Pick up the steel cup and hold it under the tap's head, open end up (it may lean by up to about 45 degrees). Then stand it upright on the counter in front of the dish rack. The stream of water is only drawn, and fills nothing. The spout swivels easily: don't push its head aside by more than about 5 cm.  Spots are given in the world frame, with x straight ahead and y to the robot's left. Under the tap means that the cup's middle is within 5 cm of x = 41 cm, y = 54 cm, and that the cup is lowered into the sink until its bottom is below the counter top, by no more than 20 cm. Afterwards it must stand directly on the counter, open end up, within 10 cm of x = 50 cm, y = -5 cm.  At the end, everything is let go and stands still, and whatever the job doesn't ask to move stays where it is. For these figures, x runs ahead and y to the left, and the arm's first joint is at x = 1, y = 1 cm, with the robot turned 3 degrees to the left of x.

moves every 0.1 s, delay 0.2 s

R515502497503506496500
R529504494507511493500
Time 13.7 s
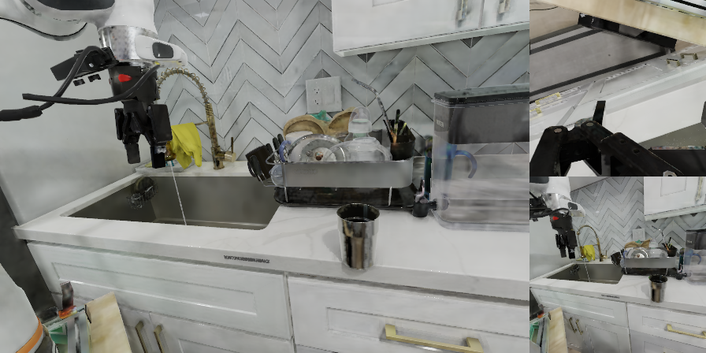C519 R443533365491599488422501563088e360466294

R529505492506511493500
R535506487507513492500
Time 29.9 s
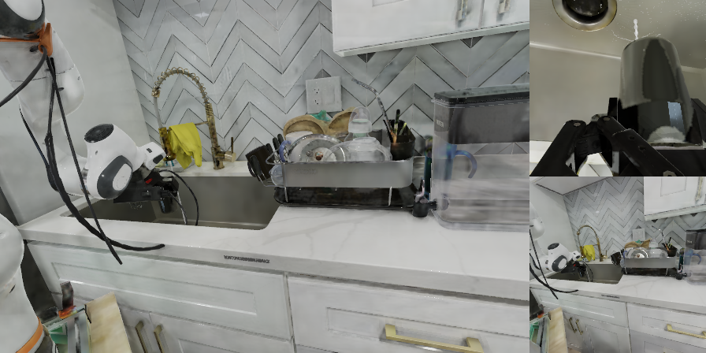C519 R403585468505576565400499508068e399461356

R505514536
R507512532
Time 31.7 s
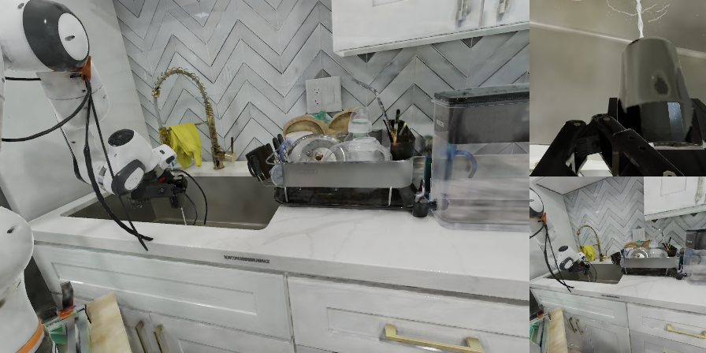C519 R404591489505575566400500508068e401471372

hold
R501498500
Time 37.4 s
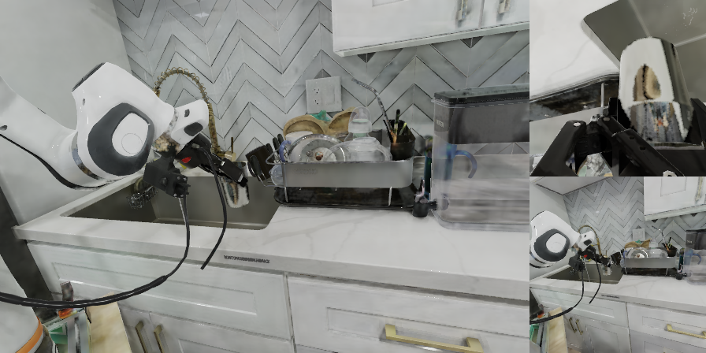C519 R479555401549573547433497574068e379457303

R538504475496510501490
R543504472496512501490
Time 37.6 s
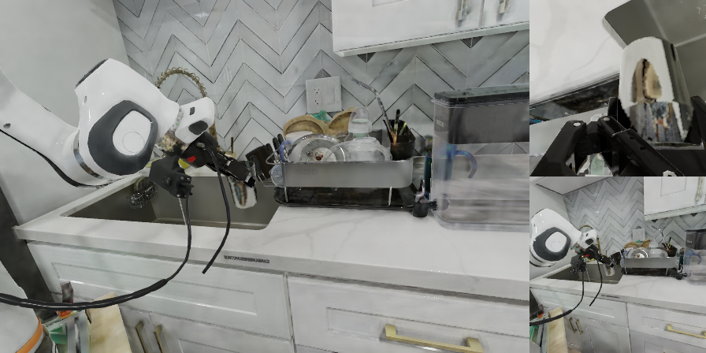C519 R484554397552573545436498577068e379457304

R535504478497509501490
R537507478497509500490
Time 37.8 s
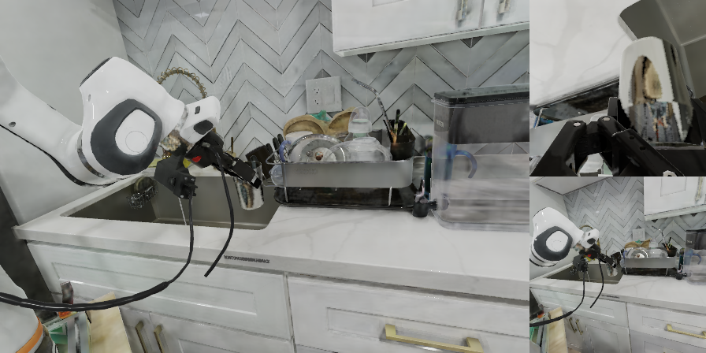C519 R488554394553573543440498580068e380456306

R538509477497509500490
R543510475497510500490
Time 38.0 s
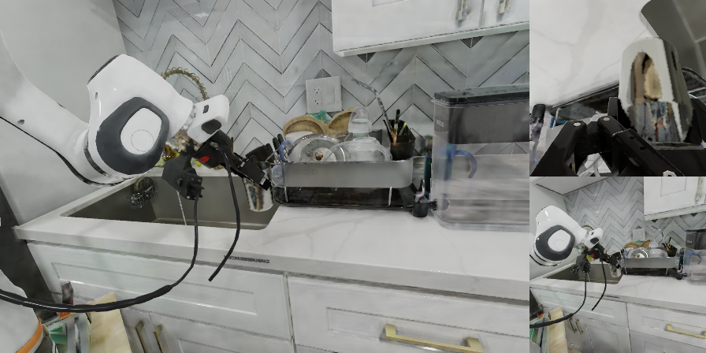C519 R493554391555573540443498582068e381456308

R534509481498508500490
R529515487498506500490
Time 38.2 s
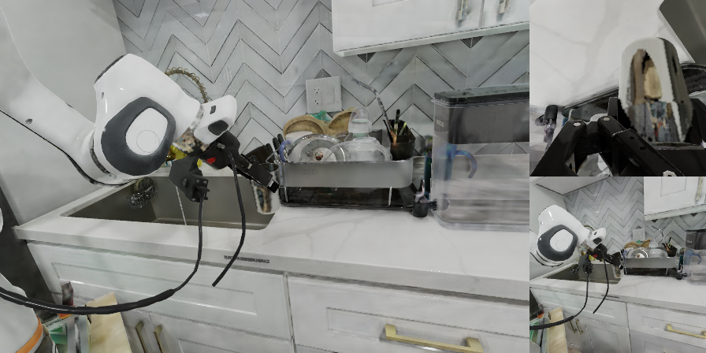C519 R498555387557574537447498585068e383455310

R524519490498505501490
R521522491498505501490
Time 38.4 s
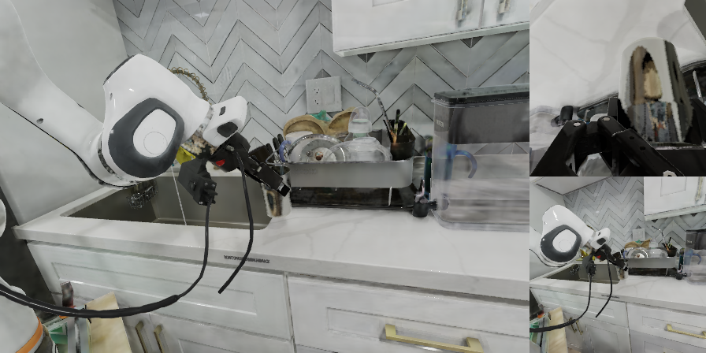C519 R503556384558574534451499587068e385454314

R519521492499504501490
R516518494499503500490
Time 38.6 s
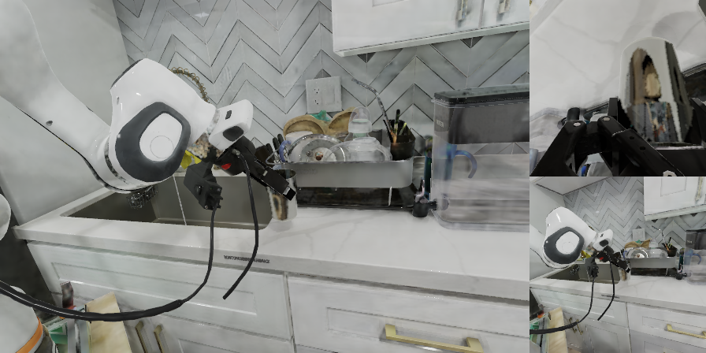C519 R506558382559574532453499588068e388454317

R512516497
R509515499
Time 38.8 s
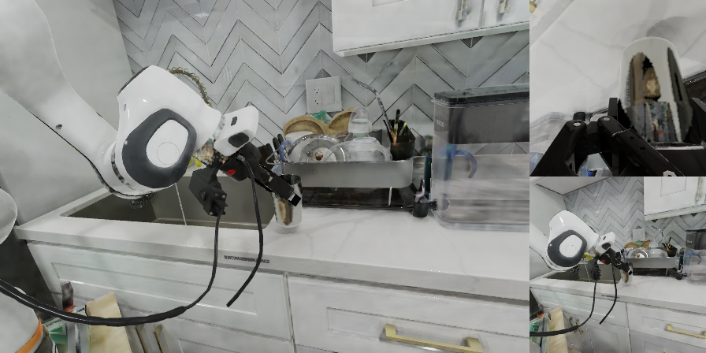C519 R508561381560574531454500589068e391454321

R506513500
R505513500
